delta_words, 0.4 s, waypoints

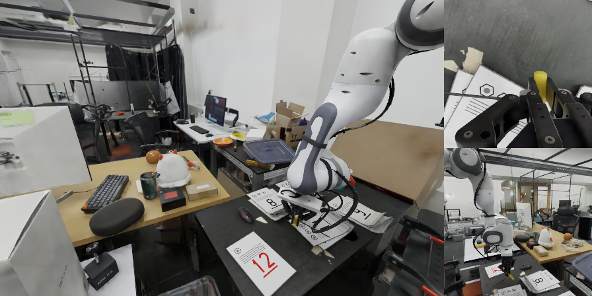R 297 537 566, -1 100 0, -80 -1 60, 15. Camera 615, 0 36 93, 100 0 0

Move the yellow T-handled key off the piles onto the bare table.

R left 35 down 15 near 34 cw 6 close 15
